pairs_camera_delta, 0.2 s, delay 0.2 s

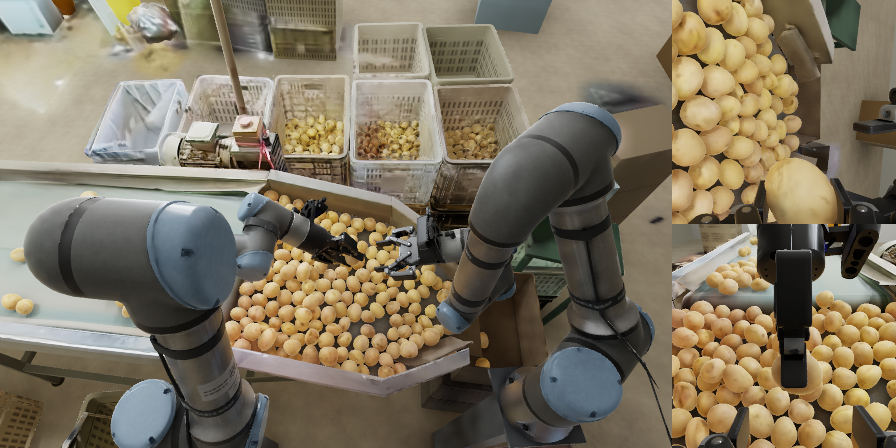R 107 84 989, -88 17 44, 12 -82 56, 72. L 47 93 1009, 78 42 46, 62 -38 -69, 46. Camera 950, -3 -56 -83

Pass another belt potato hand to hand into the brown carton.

R: position x=-5 y=-1 z=+0 rotation rx=+0.0 ry=-0.5 rz=+0.1 grip=+1 | L: position x=+3 y=-2 z=+0 rotation rx=+0.0 ry=+0.4 rz=-0.2 grip=-40
